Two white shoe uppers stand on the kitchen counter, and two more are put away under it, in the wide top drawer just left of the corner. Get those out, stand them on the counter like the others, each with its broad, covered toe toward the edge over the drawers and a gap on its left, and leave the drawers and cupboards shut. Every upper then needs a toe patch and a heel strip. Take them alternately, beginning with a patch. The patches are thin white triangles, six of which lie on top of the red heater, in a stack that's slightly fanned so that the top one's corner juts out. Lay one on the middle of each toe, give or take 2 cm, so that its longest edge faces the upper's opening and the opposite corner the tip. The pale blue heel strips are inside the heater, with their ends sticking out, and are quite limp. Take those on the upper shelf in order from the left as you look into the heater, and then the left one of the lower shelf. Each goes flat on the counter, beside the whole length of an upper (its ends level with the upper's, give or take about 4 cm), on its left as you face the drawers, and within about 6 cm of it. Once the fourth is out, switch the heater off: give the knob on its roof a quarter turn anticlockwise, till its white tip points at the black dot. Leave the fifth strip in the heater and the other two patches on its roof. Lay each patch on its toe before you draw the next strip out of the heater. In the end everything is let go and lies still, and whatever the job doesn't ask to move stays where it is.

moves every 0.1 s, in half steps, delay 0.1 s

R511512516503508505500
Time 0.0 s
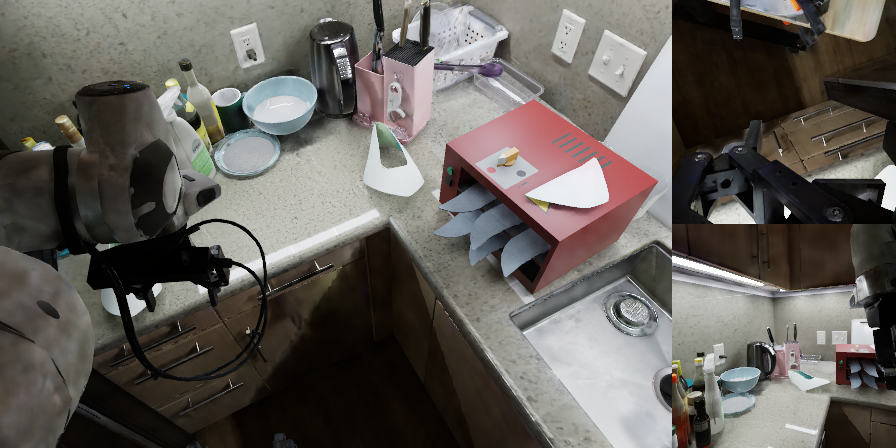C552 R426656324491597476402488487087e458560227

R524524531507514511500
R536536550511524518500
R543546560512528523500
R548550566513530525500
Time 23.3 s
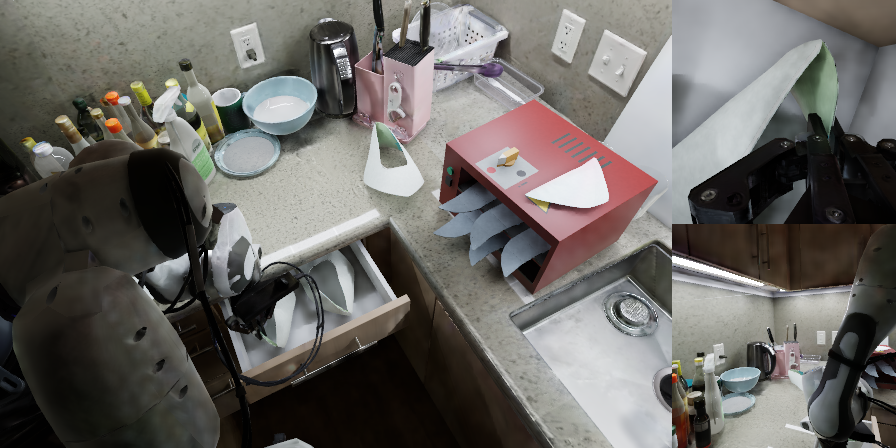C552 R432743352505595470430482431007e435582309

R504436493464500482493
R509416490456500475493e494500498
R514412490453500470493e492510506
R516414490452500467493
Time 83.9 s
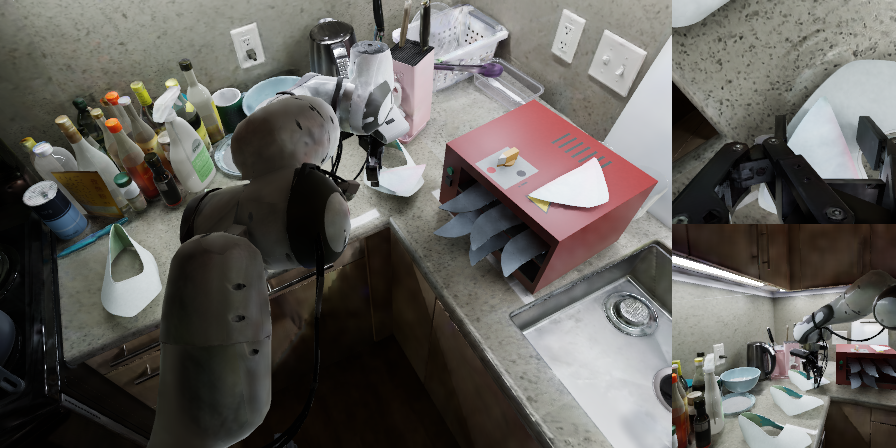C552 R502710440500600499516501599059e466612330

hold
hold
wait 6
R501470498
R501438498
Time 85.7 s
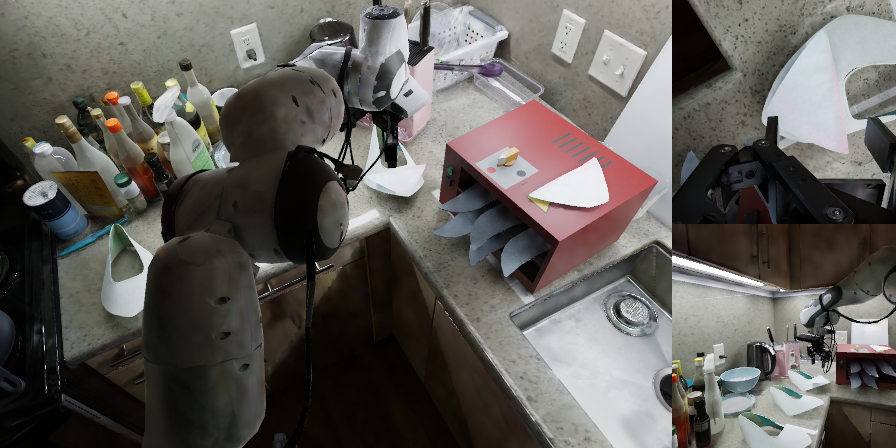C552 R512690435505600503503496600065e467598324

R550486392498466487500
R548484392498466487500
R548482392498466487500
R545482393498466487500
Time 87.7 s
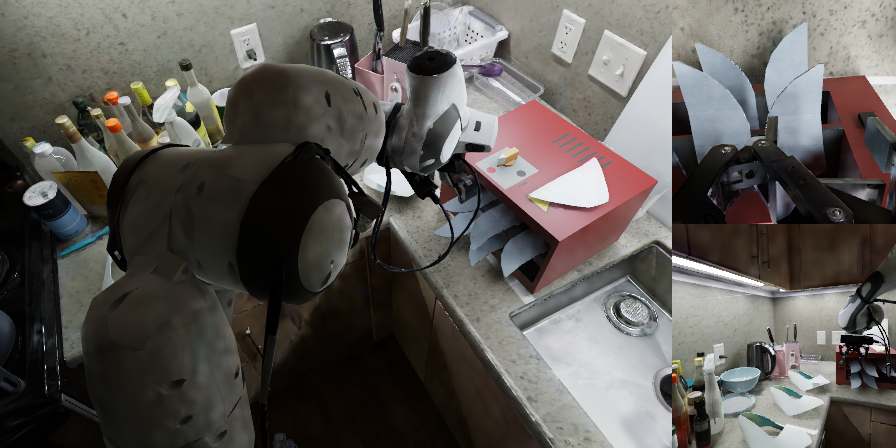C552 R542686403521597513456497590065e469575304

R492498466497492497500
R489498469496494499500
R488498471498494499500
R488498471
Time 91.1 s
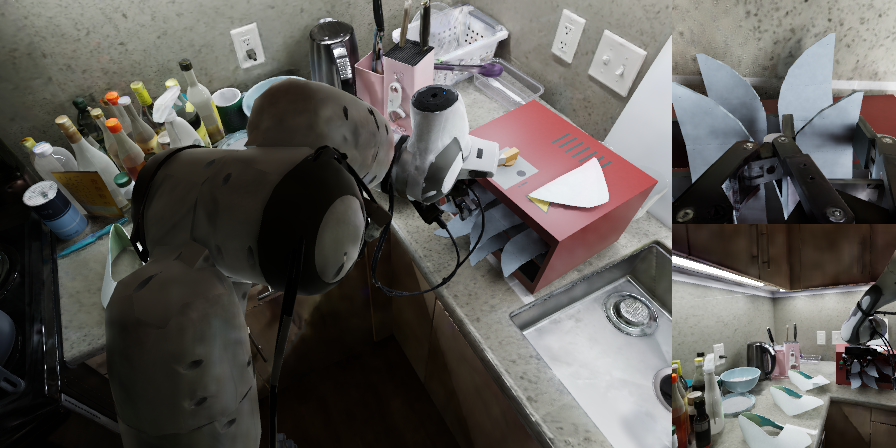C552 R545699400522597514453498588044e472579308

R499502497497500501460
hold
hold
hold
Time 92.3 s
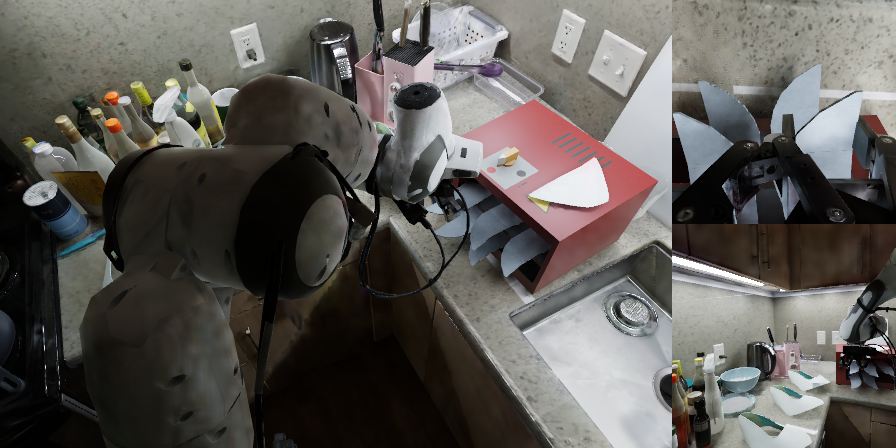C552 R536696398521597512452499588044e468575303

R430384437
R433364440
R448352447
R462350454
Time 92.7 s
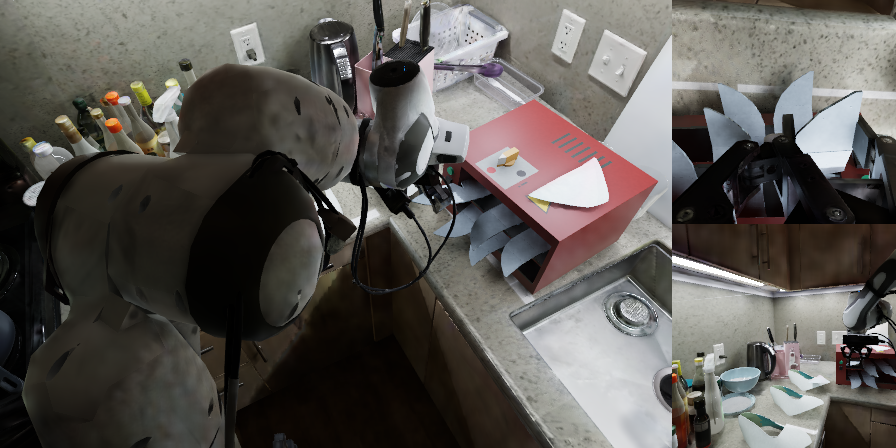C552 R529683394522597512452500588044e465567294

R474352462
R484356472
R492356480
R495358488
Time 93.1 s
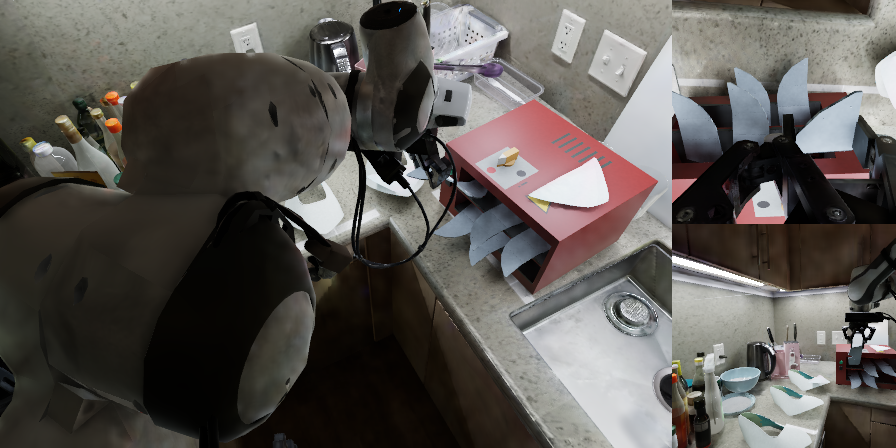C552 R525658390521597513452499588044e465560278

R497402491
R496446492
R496484492
R498504493
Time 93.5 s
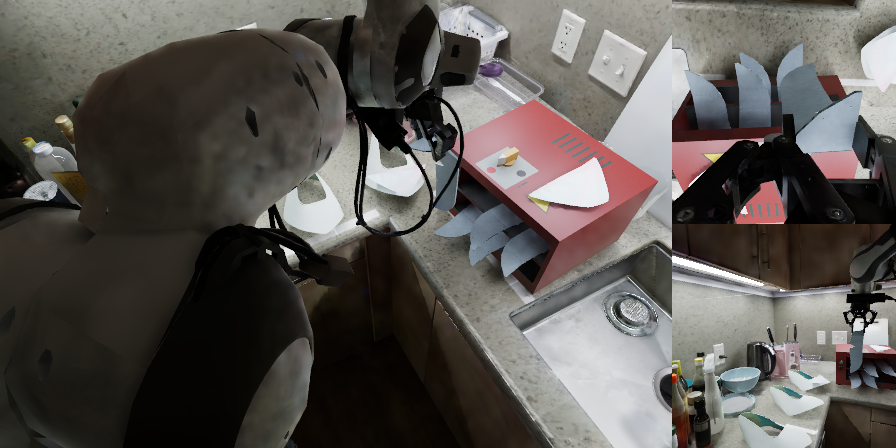C552 R525642390520597514452498588044e465559272

R497506495
R499506496
R501504496
R501502496
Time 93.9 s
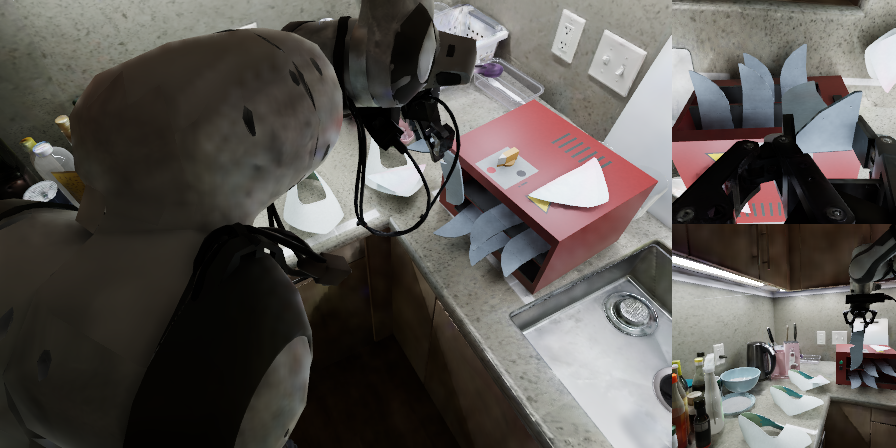C552 R525642389522597512453499588044e465559272

hold
hold
hold
hold
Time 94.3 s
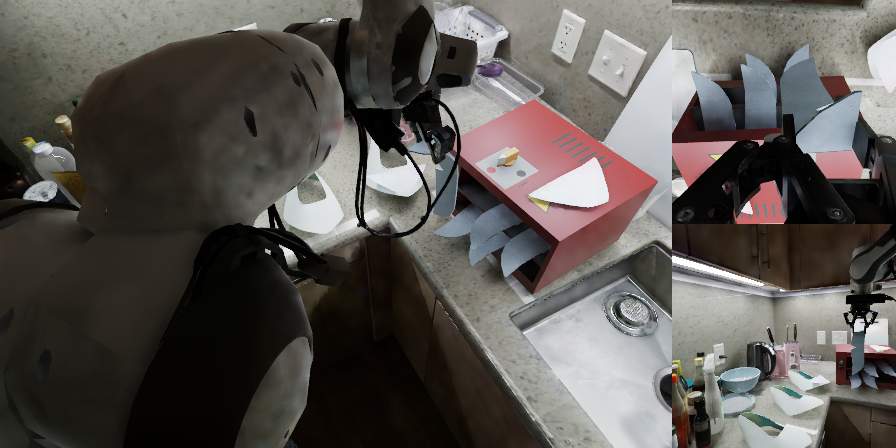C552 R525643389522597512454500589044e465559272

hold
hold
hold
hold
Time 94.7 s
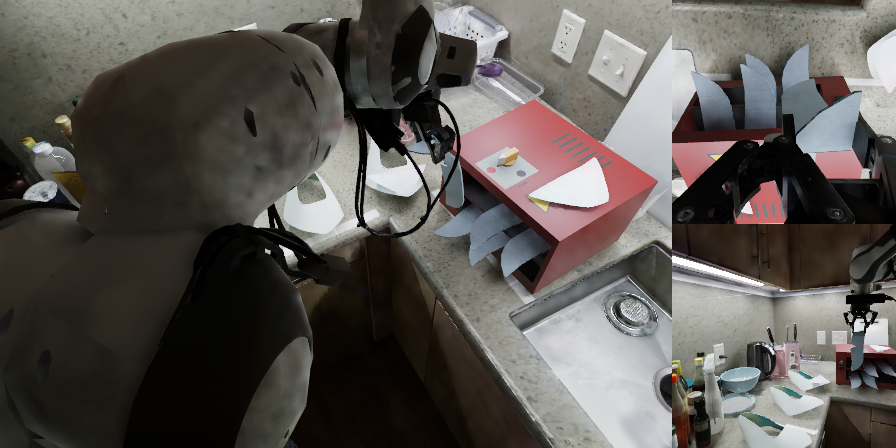C552 R525643389522597512454500589044e465559272

hold
hold
hold
hold
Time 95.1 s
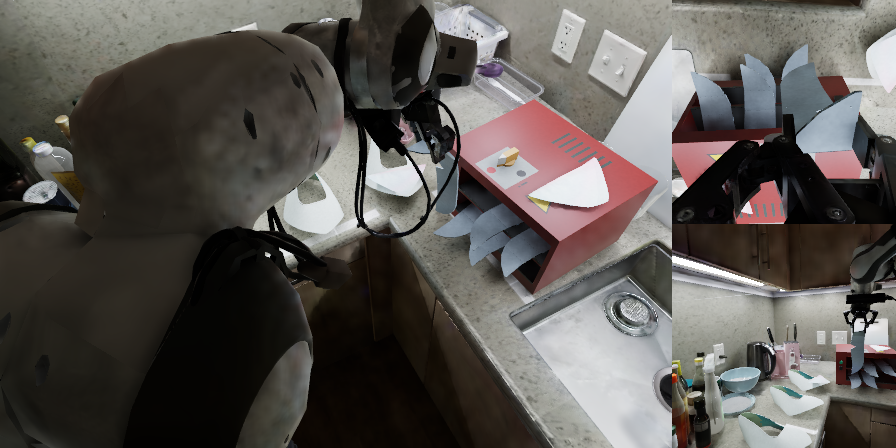C552 R525643389522597512454499589044e465559272

hold
hold
hold
hold
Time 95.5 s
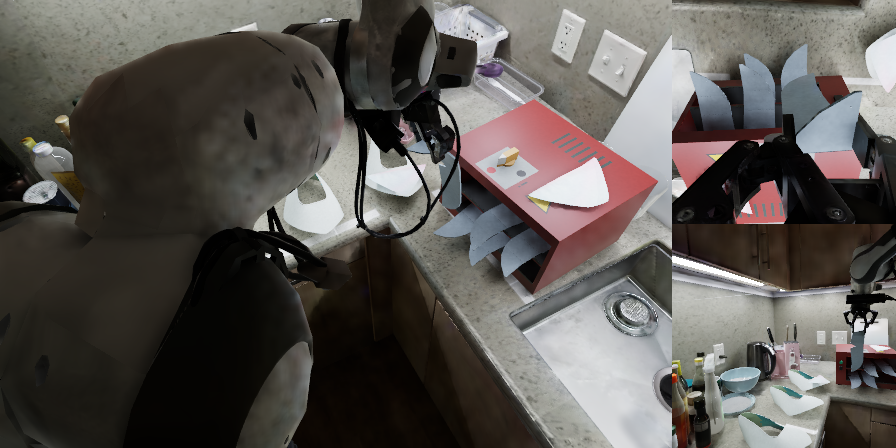C552 R525643389522597513453499589044e465559272

hold
hold
hold
hold
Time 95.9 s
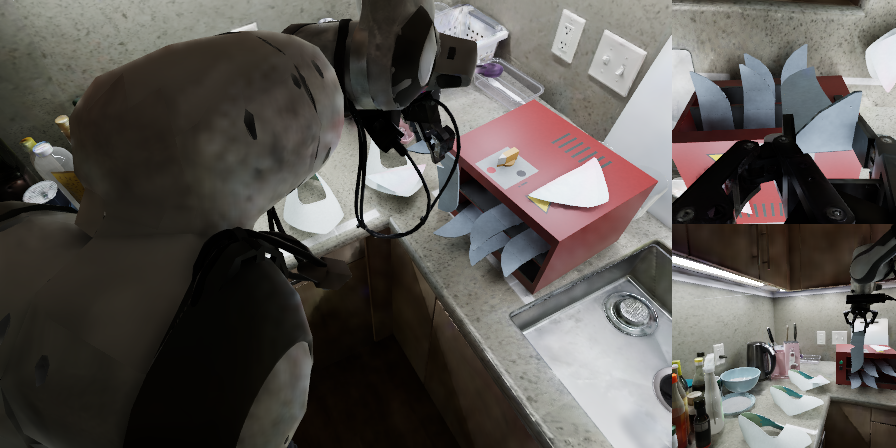C552 R525643389522597513453499589044e465559272

hold
hold
hold
hold
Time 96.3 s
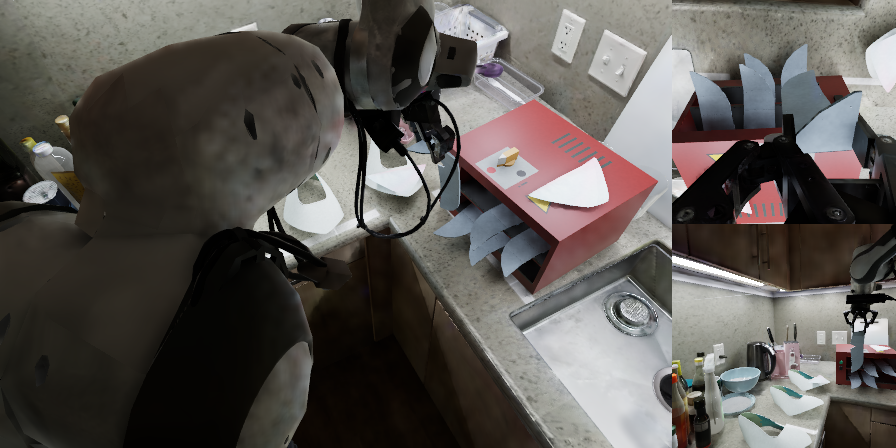C552 R525643389522597513453499589044e465559272

hold
hold
hold
hold
hold
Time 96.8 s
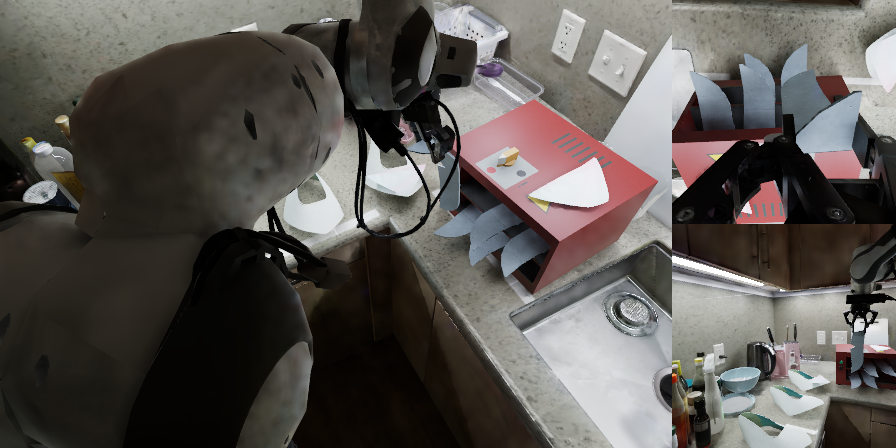C552 R525643389522597513453499589044e465559272

hold
R486502517503488499490
R473504531503474499490
R457508549504460499490
R447512559504450499490
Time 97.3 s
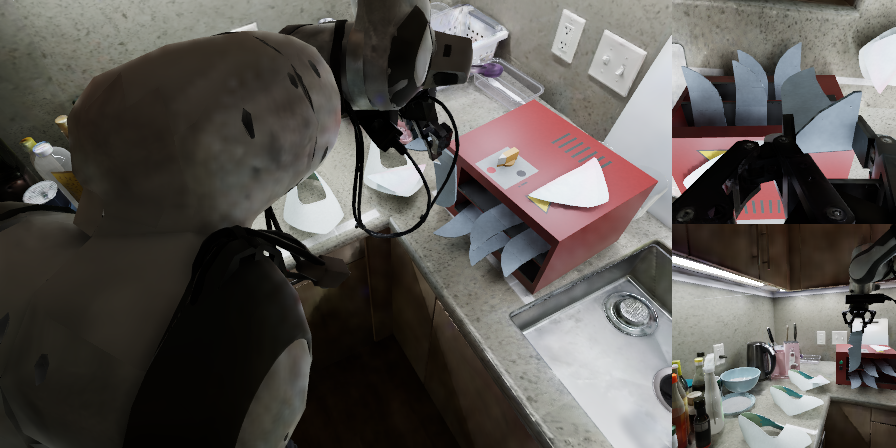C552 R523642391522596515448498585044e464559272

R443516566504446501490
R444518568504444501490
R445518571504444501490
R447516571504442499490
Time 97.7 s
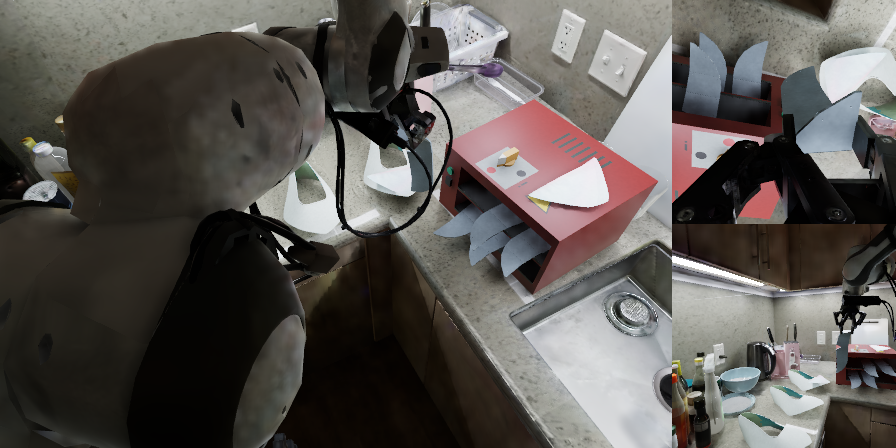C552 R514644399518596523427497568044e463559274

R449514574506442500490
R449512578506442500490
R451510579504444499490
R451510581505444497490
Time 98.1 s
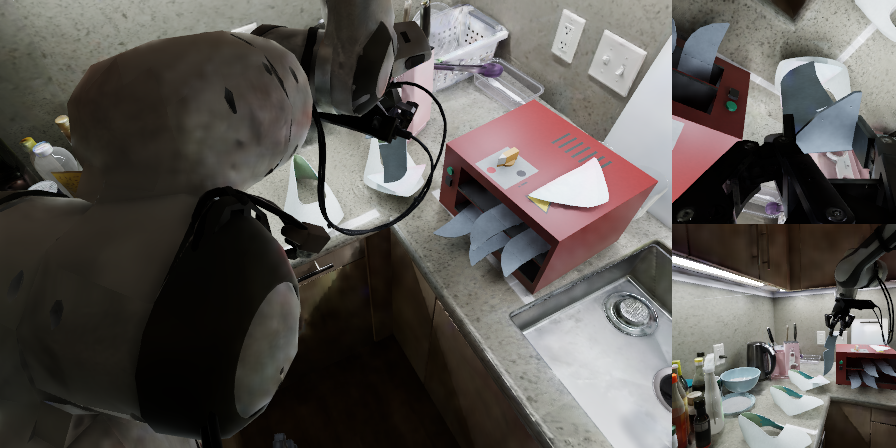C552 R505646408510595530410496544044e462560278

R452512583505444497490
R453514586507442498490
R457516587506442500490
R463516587506442500490
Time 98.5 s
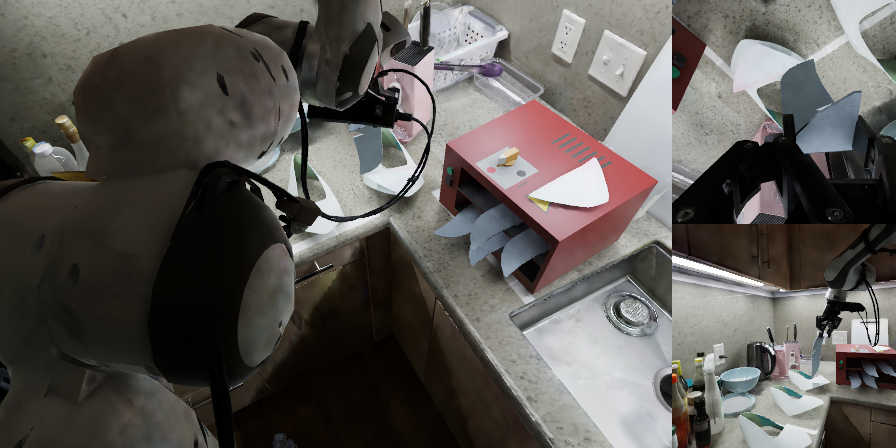C552 R496647417502594534401496517044e461562284

R467520588506444500490
R467522588504444499490
R466526592504458501490
R467530596505474504490
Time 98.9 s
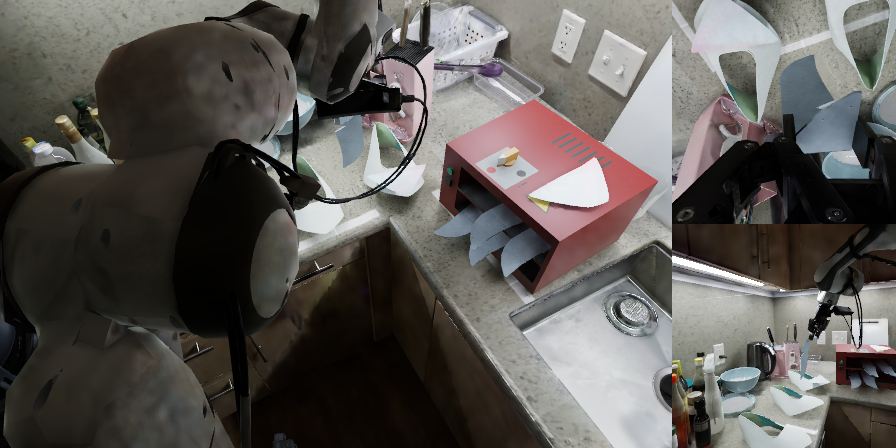C552 R490650428494593537401498489044e460566292

R468534599505486504490
R469536601505492504490
R474538605507496504490
R479540609509498505490
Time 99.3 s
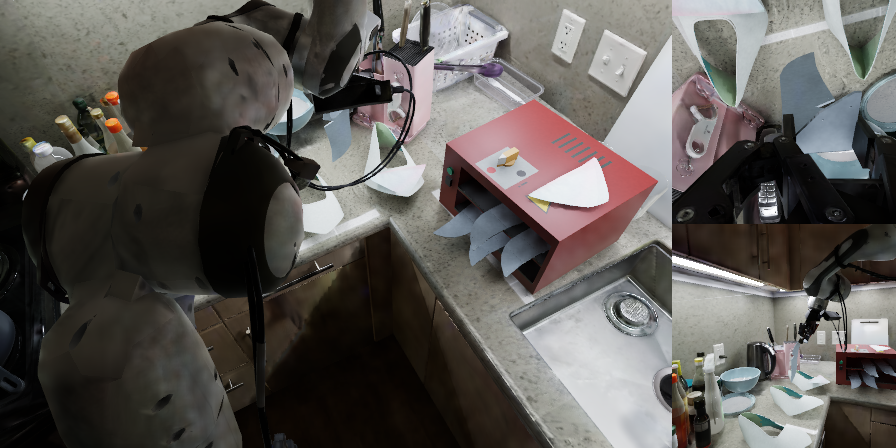C552 R484654439491592538402498482044e459572301

R484542613511498506490
R486544613511500506490
R488546614511500506490
R488546614511500506490
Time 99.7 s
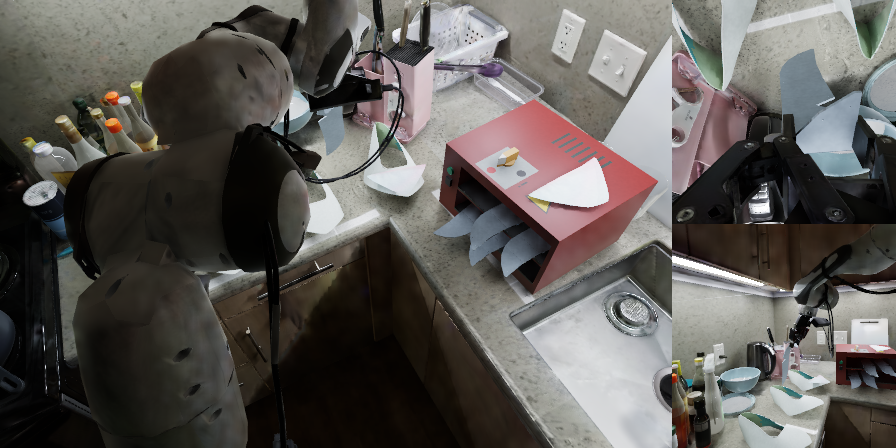C552 R480659449490591540402498481044e459579310

R494556584506500506490
R502568553503502505490
R513572513499502504490
R520568483495502503490
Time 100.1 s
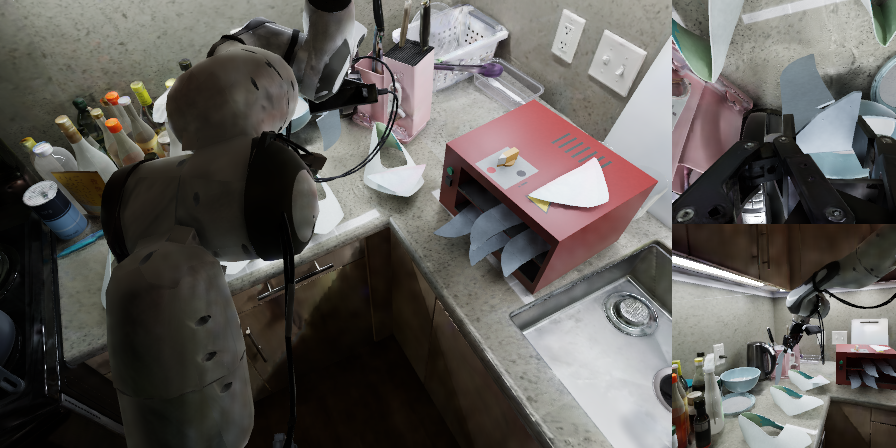C552 R478669459490591541402498480044e459589318

R523564463495502503490
R522562446493500502490
R522562433493500502490
R520560425493498502490
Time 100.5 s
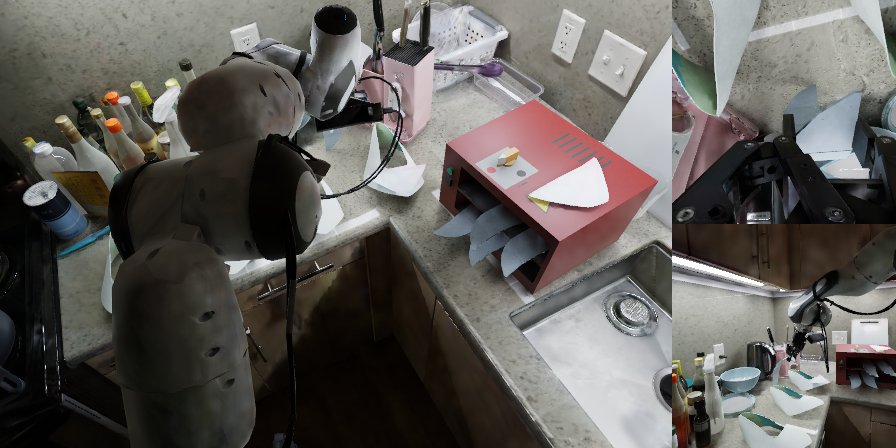C552 R481678456491592538402498481044e460590319

R518556420495498503490
R516556417495498503490
R516556419495498503490
R513558420495498503490
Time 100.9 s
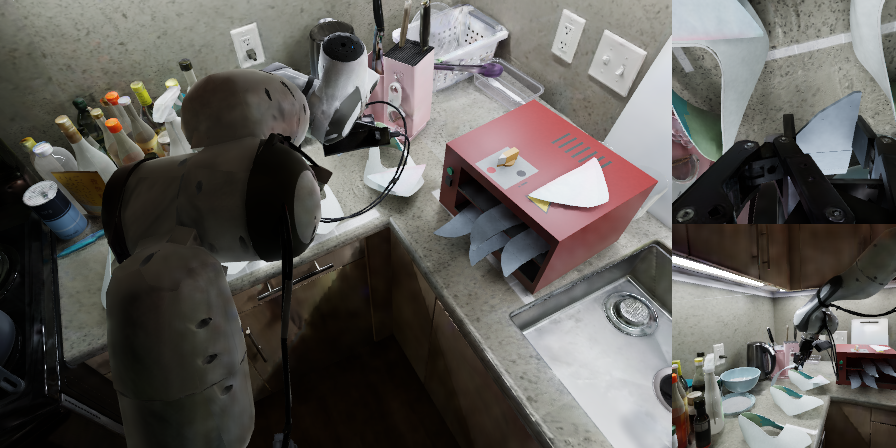C552 R485690445493594533402499481044e460587317

R512562424
R513564427497500503490
R512566430
R513568435497500503490
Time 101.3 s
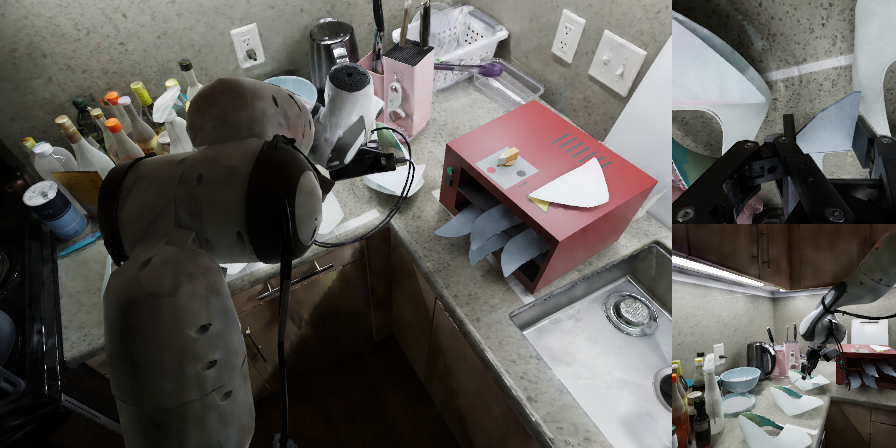C552 R487701435493595530402499481044e461586316

R509544453
R509542461
R508540469501500503490
R508542469
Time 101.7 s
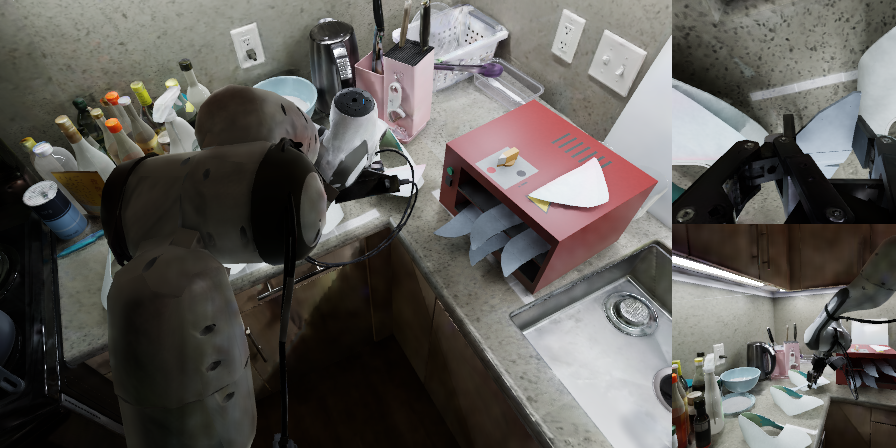C552 R488709427493596528402499481044e462586316

R507534477499500502490
R508532482
R508530488
R509530490
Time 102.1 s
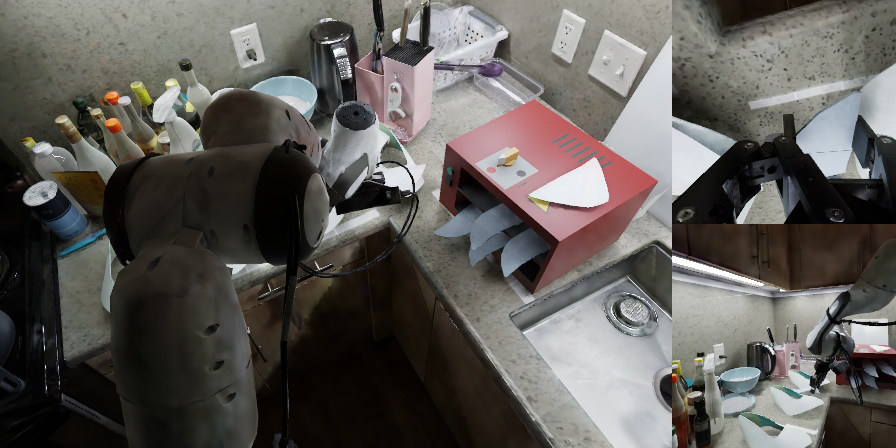C552 R489713423493596527402498481044e462586316

R509530492
R509528492501500503490
R509526492
R508526494
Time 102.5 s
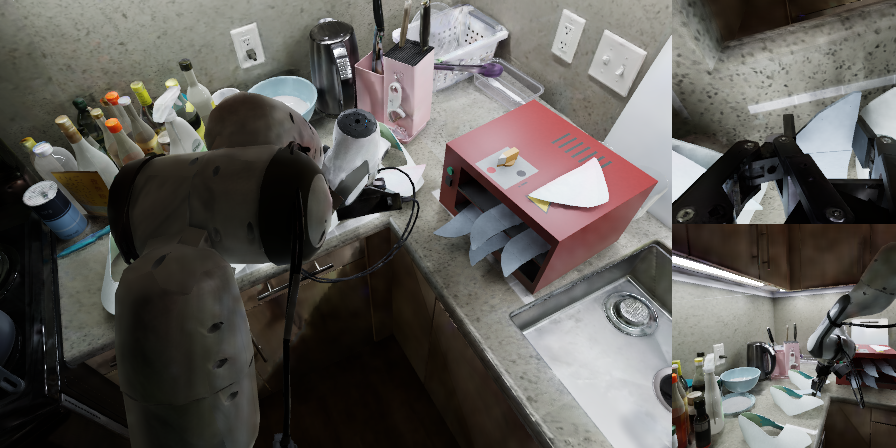C552 R489717422493596526402498481044e463587317

R508524494501500503490
R509520497
R508516501
R508510502
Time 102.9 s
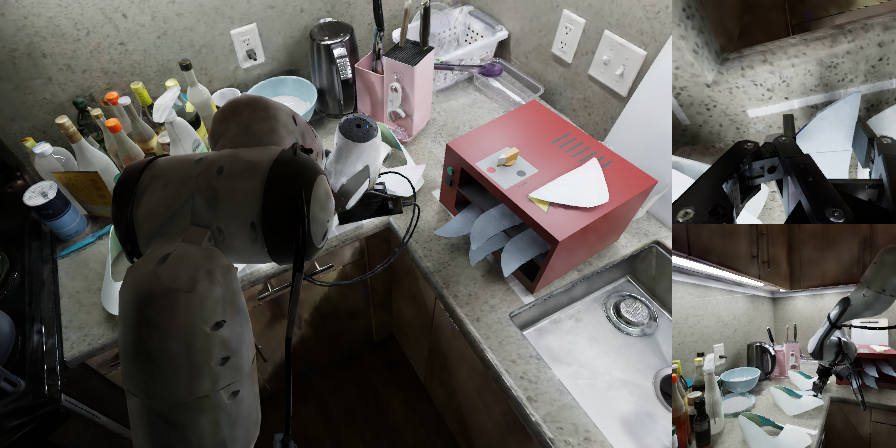C552 R489719421493597525402498481044e463587317

R505508504
R505508504
R505508504
R506508502
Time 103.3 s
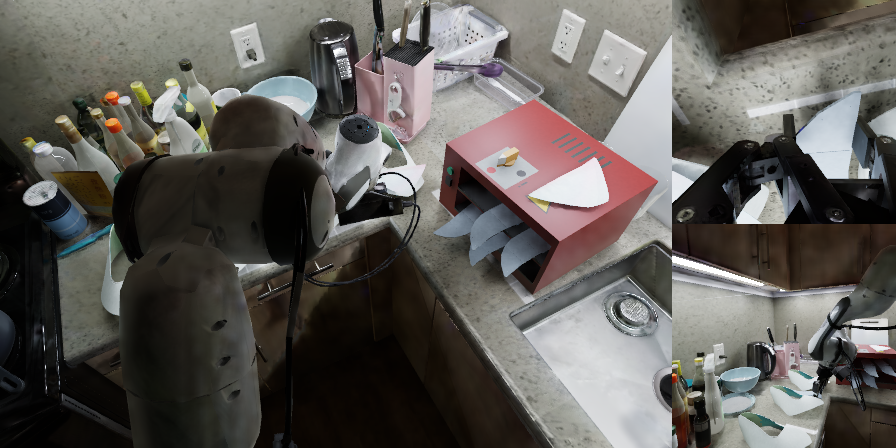C552 R489719421493596526402498481044e463588317

R506506502
R503504503
hold
R499498504
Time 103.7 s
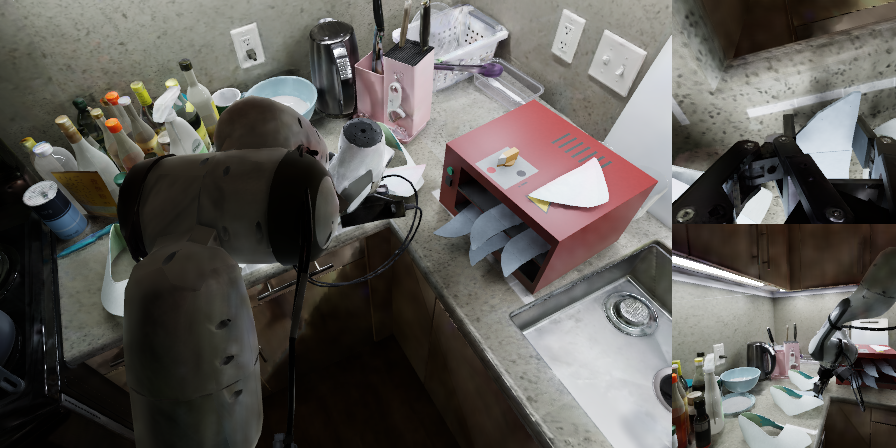C552 R490720420492596526402497481044e464588317

R499498504
R499498504
hold
hold
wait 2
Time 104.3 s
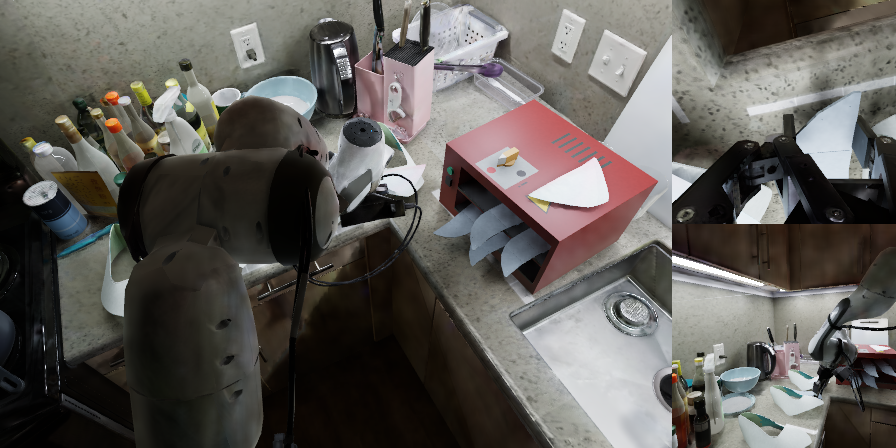C552 R490720421492596527402498481044e464588318

hold
R500502500498500499514
R500502500498500499511
R500502500498500499511
R501500498498500499505
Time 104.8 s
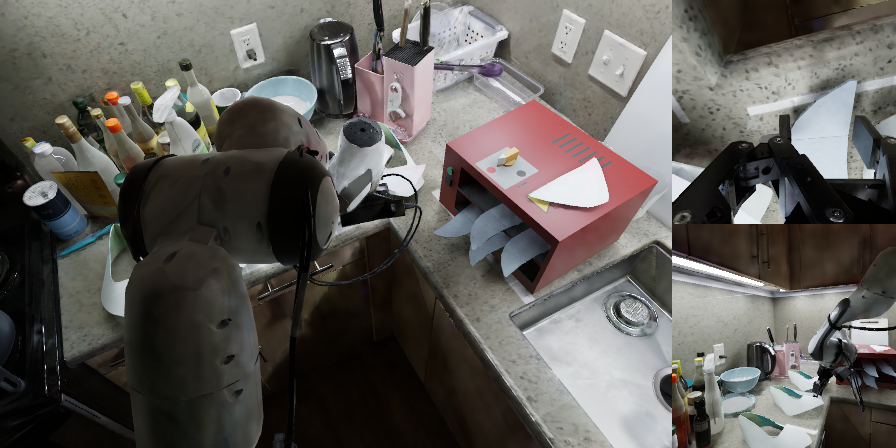C552 R490720421492596527402498481049e464588318

hold
hold
hold
hold
hold
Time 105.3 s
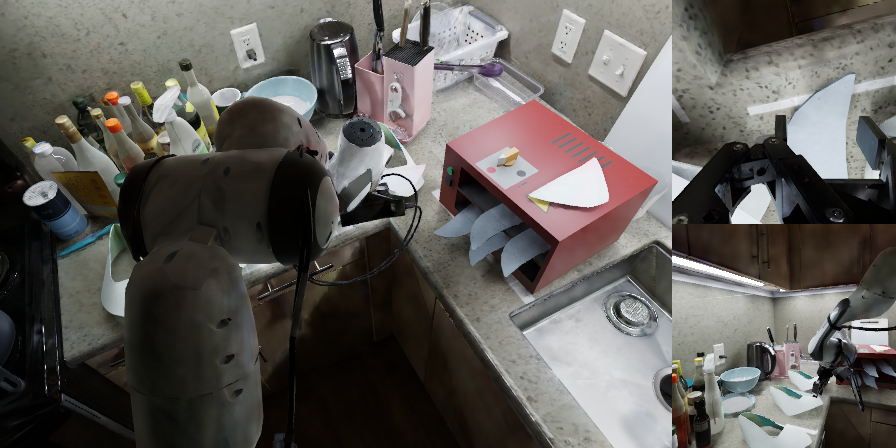C552 R490720421493596527402498481055e464588318

hold
hold
R501468490
R504434482
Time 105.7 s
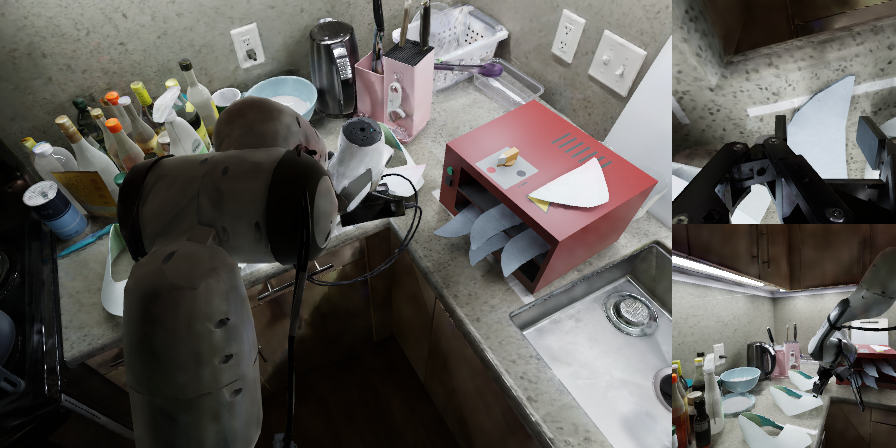C552 R490720421493596526402498481055e464588317

R512396470
R518366457499504502500
R533364445497520503500
R543374438494536504500
